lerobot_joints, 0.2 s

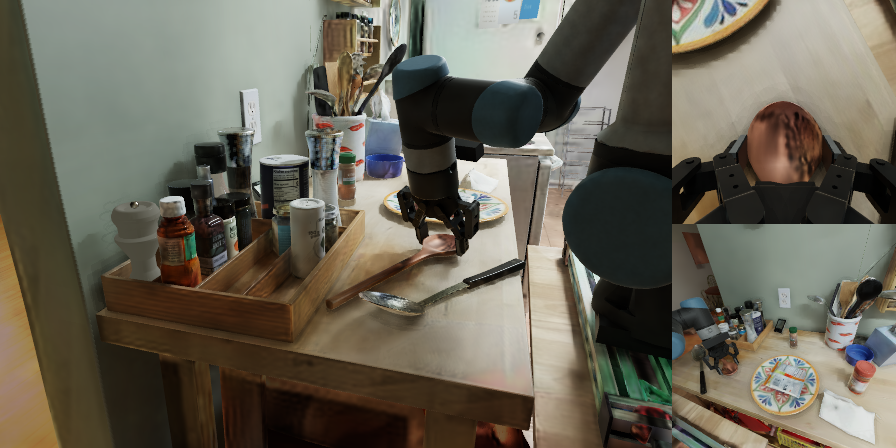R joints -203 -91 150 -152 -110 82, 301 -72 23, -9 -33 -94, -96 27 0, 62. Camera 128 645 311, 44 -84 -34, -89 -46 0
{"j1.pos": -202.9, "j2.pos": -90.8, "j3.pos": 150.1, "j4.pos": -152.2, "j5.pos": -109.8, "j6.pos": 82.3, "grip.pos": 73}

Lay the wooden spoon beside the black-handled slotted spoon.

{"j1.pos": -202.9, "j2.pos": -90.8, "j3.pos": 150.2, "j4.pos": -152.2, "j5.pos": -109.8, "j6.pos": 82.3, "grip.pos": 33}
